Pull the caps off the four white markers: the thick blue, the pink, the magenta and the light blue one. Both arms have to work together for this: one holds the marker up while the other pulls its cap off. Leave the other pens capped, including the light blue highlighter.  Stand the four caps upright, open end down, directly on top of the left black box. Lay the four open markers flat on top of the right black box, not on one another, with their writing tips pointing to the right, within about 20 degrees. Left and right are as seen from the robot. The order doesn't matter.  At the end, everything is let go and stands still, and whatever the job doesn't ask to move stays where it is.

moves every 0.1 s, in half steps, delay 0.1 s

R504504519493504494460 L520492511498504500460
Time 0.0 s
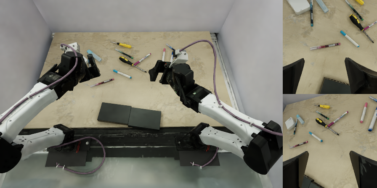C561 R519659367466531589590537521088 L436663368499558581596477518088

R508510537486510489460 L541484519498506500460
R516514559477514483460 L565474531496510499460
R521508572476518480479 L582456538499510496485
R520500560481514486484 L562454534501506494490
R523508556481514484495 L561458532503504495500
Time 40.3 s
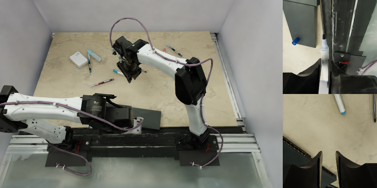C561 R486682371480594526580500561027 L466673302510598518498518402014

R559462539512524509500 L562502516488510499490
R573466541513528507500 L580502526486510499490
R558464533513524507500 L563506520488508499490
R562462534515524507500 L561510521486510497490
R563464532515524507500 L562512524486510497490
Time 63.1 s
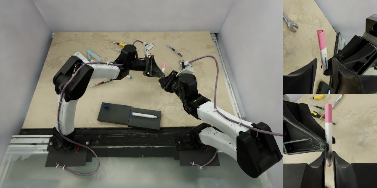C561 R524676366463534586581558512012 L527673371598518503517417447033

L500504508496494501467
L499504506496496501467
L499504504498498502479
L500502500498500500488
L500502498498500500488
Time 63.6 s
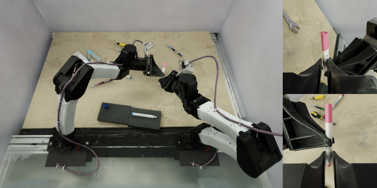C561 R524676366463534586581558512012 L527673372598518505518416448012

L500502498498500500488
R500502500500500500522
R500502500500500500522
R500502500500500500520
hold
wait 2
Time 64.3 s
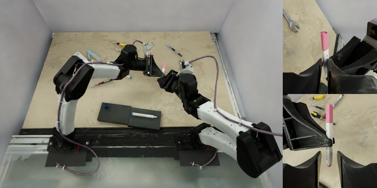C561 R524676366463534586581558511033 L527673372598518505518415450012

hold
R504498491
R508496483
R513490468
R518492457
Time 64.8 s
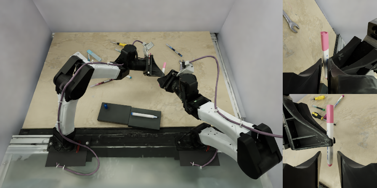C561 R524673365463531587580559513033 L527673372598518505518416450012

R519500449495500497500 L486502499509502506490
R523514450489502494500 L474504498516504510490
R515520452481502494500 L454506496527510516490
R506516454475502494500 L437504488534514522490
R486498460469500499500 L419494484540518523490
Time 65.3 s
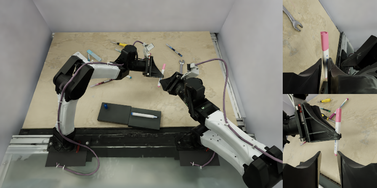C561 R525668357460531586579560515033 L524676371597523504521421442012

R473474465467500503500 L410486480544520522490
R460464469464500504500 L406488469544526522490
R455466470458502505500 L406496461542530522490
R473494476463504500500 L428502464529526519490
R475496474464506498500 L427504458527526516490
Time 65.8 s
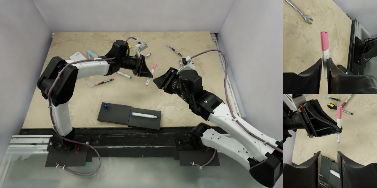C561 R516657353454539579574566510033 L511674371595532503523441423012

R472492469464506498500 L423502450527528516490
R475486474472506498500 L433498453522526513490
R469478475472508498500 L427488451524528511490
R470484471468510495500 L422486444527532510490
R476490476473508494500 L434492447519528508490
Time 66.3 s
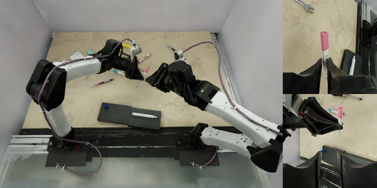C561 R506651348452552570572569499033 L499674366591541498516459410012

R471486473471508494500 L428488437521530507490
R472488467469510491500 L425486430523534505490
R478492469473508490500 L434492435516530503490
R473490465475508491500 L432484428518532502490
R478496462474512486500 L431484422518536500490
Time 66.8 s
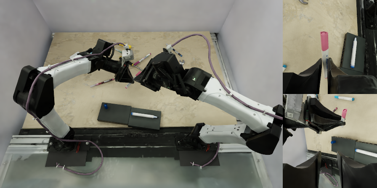C561 R495644343451561562571569489033 L488671360589546493505476403012

R483498468478510487500 L439488425512530501490
R475496464479510485500 L436482418515532497490
R481504463479514483500 L437480413515534495490
R486502468481512484500 L445484416510532494490
R486510468485510484500 L451480416508530493490
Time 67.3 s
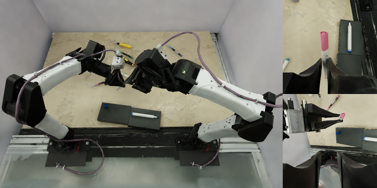C561 R484638335452569555573566481033 L477668352586549487489493401012

R500518480487512483500 L456482419506528491490
R500516480489512483500 L460484420504526493490
R498516481491510486500 L465482427502522490490
R508516490495510487500 L476486440496516491490
R515522499497508487500 L480488442492514492490
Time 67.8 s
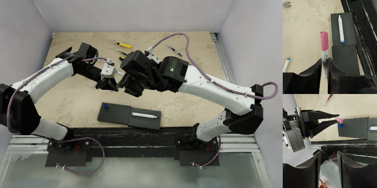C561 R480638331455573551574563475033 L472666345585549483478504403012

R516522503501506488500 L483490445492512492490
R513524505501506488500 L483488447492512492490
R509526506501506488500 L483484447492510490490
R507528506501504488500 L482482449492510490490
R507530506500504490500 L485484448490510492490
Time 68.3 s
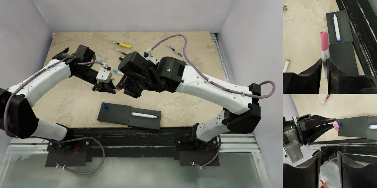C561 R479640331457574551574562473033 L470666342585549480473509404012

R507526504502504490500 L486486450488508491490
R509522504502504490500 L489488455485506493490
R509524504502504490500 L492490459485504493490
R511524505502504490500 L494490464485504493490
R511524505502504490500 L496490464483502492490
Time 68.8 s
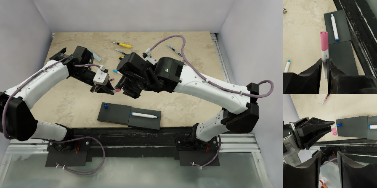C561 R479640331457575551574561473033 L468665340585549479470512405012

R511522505502504490500 L496490464483502492490
R509520504502504492500 L497490469485502495490
R508516502499502494500 L499492477489502495490
R506512501 L499496485492500498490
R504506501 L499500494
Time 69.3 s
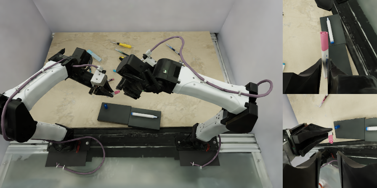C561 R479643332460575552576559472033 L468663336586545475469507405012

R504504499
R504502499
R504502499
R504502499
R504502499
R504502499
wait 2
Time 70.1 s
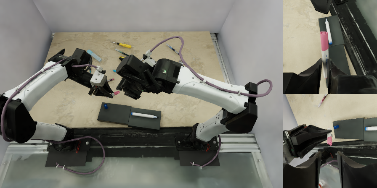C561 R480643332461576552576559472033 L468663335586544475469506405012

hold
hold
hold
R489514504
R478528507502500502500
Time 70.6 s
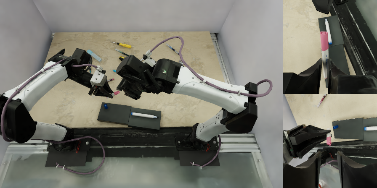C561 R480644331461576552577558472033 L468663335586544475469505405012

R469538512
R458538515503500507500
R455526519504500511500
R455518517506500511500
R460508514506498511500
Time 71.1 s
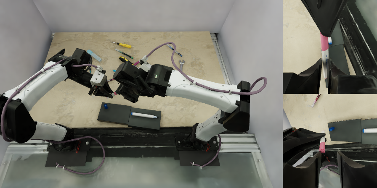C561 R478653332463578551578556471033 L467664335586545475470505405012

R462506514504498511500 L502496500
R468508514504500509500 L502496500
R473502511505498507500 L502496500
R478496507503498507500 L502496500
R480492508503498507500 L502496500
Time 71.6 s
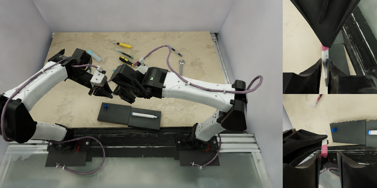C561 R475655333462577551577557472033 L467664335586545475470505405012

R482492506503498507500 L502496500
R484490507503498507500 L502496500
R484490507503498507500 L502496500
R487490505503498505500 L502496500
R491494504501498504467 L502496500
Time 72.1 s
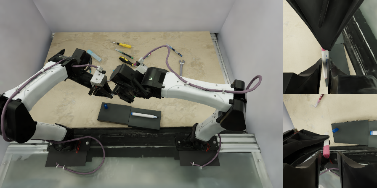C561 R473655334461576552576559472033 L467664335586545475470505405012

R493494503502500502467 L502496500
R498494502502500502479 L502496500
R500496500500500500489 L502496500
R500496500500500500489
R500496500500500500489
R500490500502500502490 L498502502500500502490
R502486500 L495508503499500506490
R502480502503500505490 L491516504500498508490
R503472503503502507490 L486522507501498513490
R503466503505502507490 L482530508500496516490
R505458503506502510490 L476538509499496522490
R505450503506502511490 L471546510500494527490
R507444504507504514490 L465554511499494531490
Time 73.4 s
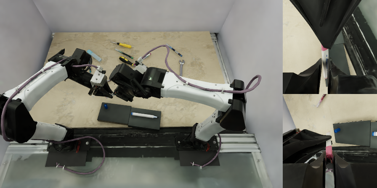C561 R472655334460575552576559473011 L467664335586545475470505405012

R509438504507504514490 L461560512499492534490
R509430504509504516490 L454566513500492537490
R509432504509504516490 L456564513498492536490
R509432506509504516490 L457564511498492536490
R507434506509504516490 L461558510497494532490
R505448503507504514490 L471544502497496522490
R507460495505502505490 L465548511497496522490
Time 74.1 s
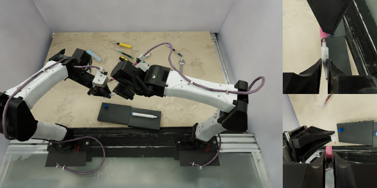C561 R473649335457572554573563474011 L464668337581554478471504404012

R506460489502500500490 L456558521495496521490
R491470477500496492490 L446562541494498527490
R479494467496492481490 L441558557495500532490
R472524461494490472490 L446542558498502530490
R469556456492490463490 L444534561499506531490
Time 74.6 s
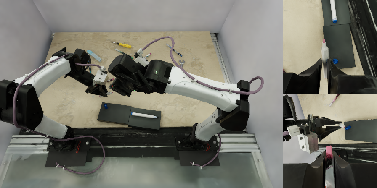C561 R468642332454572553574564477011 L457677346575562478475497403012

R473562455492490459490 L439534556498506530490
R471554453492490461490 L432538557495508534490
R467560452493486458490 L430542550493508533490
R469570456494484452490 L427542543491510533490
R487562466495488458490 L442532522491510525490
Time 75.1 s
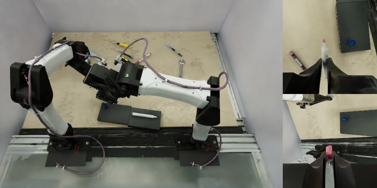C561 R456651325465582546586547482011 L448683360565572477474493404012

R495572476496486454490 L458520503492508519490
R501576484495482450490 L474510488493506513490
R497582497493478447490 L483502484495506511490
R499598506490476443490 L486502487496504509490
R518588502490480451490 L488502489496504509490
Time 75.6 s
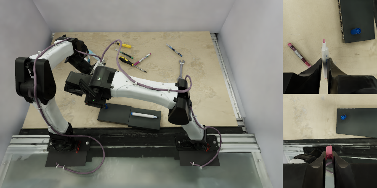C561 R449661324477588542595530489011 L444685362561575474472489405012

R528580502489482457490 L490502492496502507490
R536566504490484463490 L493500494
R529544500492488472490 L497502497
R523532497493492478490
R524522491494496482490
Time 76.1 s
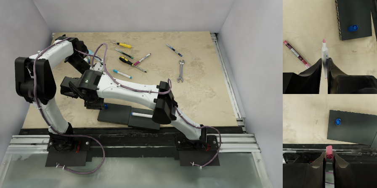C561 R449675327491592538599511498011 L442685360558576472471487405012

R525510489495498487490
R524508491494498489490
R523508491494498489490
R520508492496500489490
R515506495497500493490
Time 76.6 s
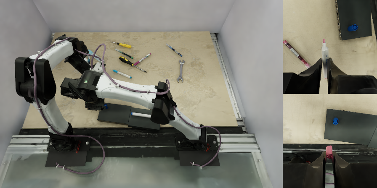C561 R450675326493593536600508499011 L442685360558576472471487405012

R509506498
R502506498
R502506498
R502504500
hold
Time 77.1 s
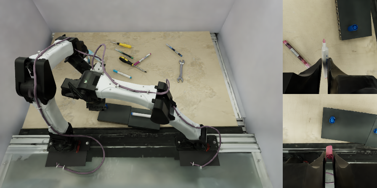C561 R452676325496594535600505499011 L442685360558576472471487405012

hold
hold
R498496502
R496496501
R496494501
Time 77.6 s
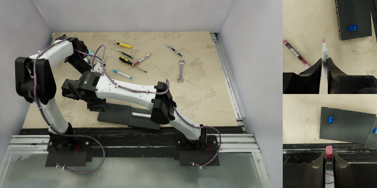C561 R452677325497594535600504499011 L442685360558576472471487405012

R496494501
R496494501
R496494501
R498492502
R498492500
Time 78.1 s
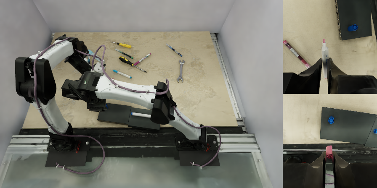C561 R452677325496594535600504499011 L442685360558576472471487405012

R498492500
R498494500
R498494500 L488498526
R498494500 L474498554
R498494500 L473500549
R497522503500500500490 L454502543
R497552505498498498490 L442498532494502501490
R497556505 L447494527496504501490
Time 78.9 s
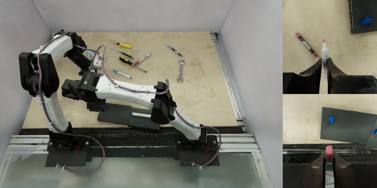C561 R452679325496594535600504499011 L438685372560576475473489404012

R496564507499498496490 L448498521495504503490
R490562508500496498490 L453500508493506505490
R492566507 L467496501493506505490
R497568505499496496490 L475498493493506505490
R497558505 L482500480491504504490
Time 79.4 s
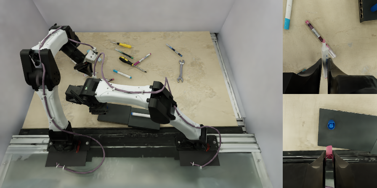C561 R452689326498594535600502499011 L432685379560576475473491404012

R497552505 L486498479493504505490
R500544502 L487500483493504505490
R502538500 L487500485493502505490
R504534499499496494490 L486500487495502505490
R506532499497496493490 L490500492
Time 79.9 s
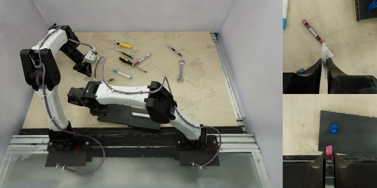C561 R450693327496594535600504499011 L431685377559576472471488405012

R506528499497496493490 L493500494
R509528498497496493490
R511528498498496491490
R511528498498498491490
R511524498498498491515
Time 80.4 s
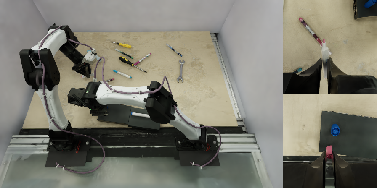C561 R450694327496593535600505500011 L430685377558576472471487405012

R511524498497498493515
R509524498497498493514
R507520497497498493500
R500512500
R500508500
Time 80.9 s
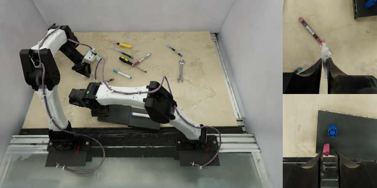C561 R451697327498594534600501501025 L430685377558576472471487405012

hold
R498486502
R498476502
R498464502
R502454500
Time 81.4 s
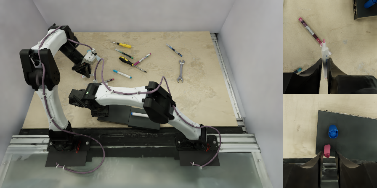C561 R451696327498594534600502501025 L430685376558576471471486405012

R504442499
R506436499
R522430511499502496500
R542428522499502494500
R550446523498502491500
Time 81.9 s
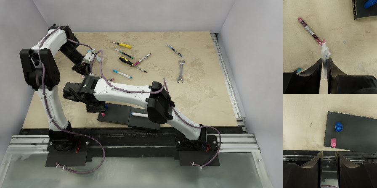C561 R449686328495594535600505501025 L430685376558576471471486405012

R562446536499504494500
R566440543
R575436549501502504500
R561436538502502509500
R555444539503502513500
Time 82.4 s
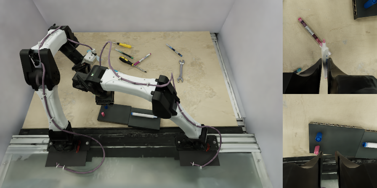C561 R463681338504595532600497496025 L430685376558576471471486405012

R554456536505500513500
R568470537504500511500
R548468531504500511500
R550468533507500516500
R553472530507500516500
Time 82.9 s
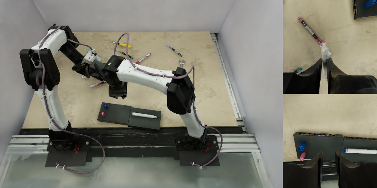C561 R474679345503595532600499493025 L430685377558576471471487405012

R572482528505500513500
R551476528507500514500
R548476531511500515500 L516496491499502504490
R551482530511500515500 L532496484496502509490
R567492531510502512500 L544494477495504513490
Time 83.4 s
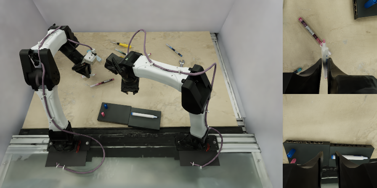C561 R488680349502595533600501492025 L431685376558577472471487405012

R551484530510502512500 L539494482495504513490
R547480537514504513500 L543496473496502520490
R546480541515502514500 L546498467496500526490
R562486546514504511500 L556498459497500532490
R551484540514504511500 L545496471498500528490
